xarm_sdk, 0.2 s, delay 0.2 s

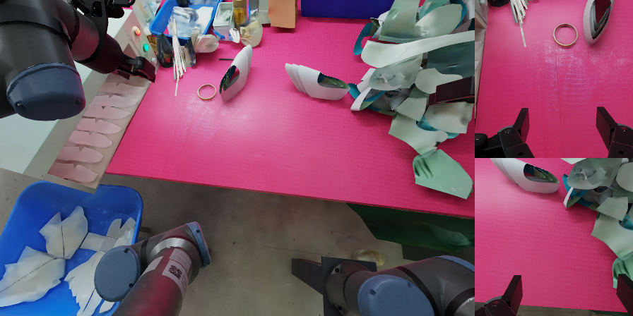R 372 -358 426, 46 1 -89, 4 -100 1, 87. L 462 314 365, 41 -5 -91, -11 -99 0, 67. Camera 88 0 764, 38 9 -92, 10 -99 -6
right.set_servo_cartesian([371.9, -357.6, 426.5, 179.4, -27.2, 2.3])
right.set_gripper_position(845)
left.set_servo_cartesian([462.3, 314.0, 364.6, 179.8, -24.3, -6.0])
left.set_gripper_position(645)

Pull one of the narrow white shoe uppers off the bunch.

left.set_servo_cartesian([553.1, 253.5, 294.0, 179.9, -19.5, -12.4])
left.set_gripper_position(464)
